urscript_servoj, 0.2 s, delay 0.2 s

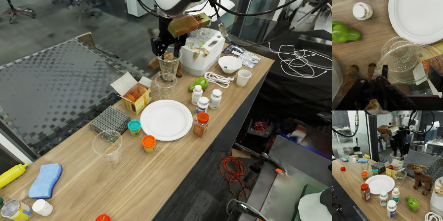R joints -8 25 3 -92 -3 117 9, 678 -77 231, 3 -2 -100, 25 97 -1, 58. Camera 285 415 644, 42 -51 -75, -77 -64 0
servoj([-0.1461, 0.4278, 0.0467, -1.6007, -0.0485, 2.0479, 0.1556])
rq_move(74)

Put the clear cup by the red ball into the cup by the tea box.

servoj([-0.1512, 0.5101, 0.0496, -1.4988, -0.0408, 2.0033, 0.1474])
rq_move(73)
